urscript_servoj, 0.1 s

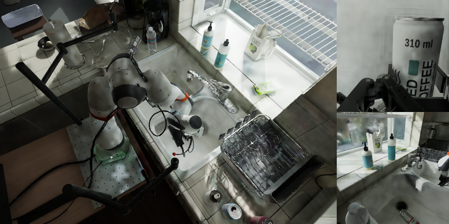R joints -7 14 -13 -146 39 151 -51, 395 -126 -151, 0 25 -97, 8 97 25, 57. Camera 86 -480 1013, 23 41 -88, 87 -50 0
servoj([-0.1206, 0.2468, -0.2285, -2.5443, 0.6773, 2.6291, -0.8923])
rq_move(89)

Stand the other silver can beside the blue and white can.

servoj([-0.1032, 0.1533, -0.2843, -2.5659, 0.5030, 2.5480, -0.7876])
